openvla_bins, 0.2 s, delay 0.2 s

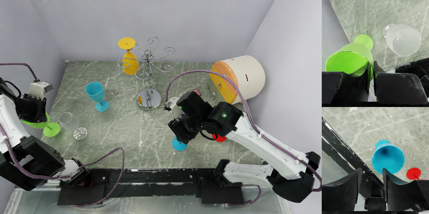R 85 105 687, -43 22 88, 61 -65 46, 43. L -484 45 714, 7 10 99, 95 29 -10, 6. Camera 854, 4 -52 -86

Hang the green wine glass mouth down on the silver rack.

127 126 125 127 124 139 127 139 139 120 128 125 123 0
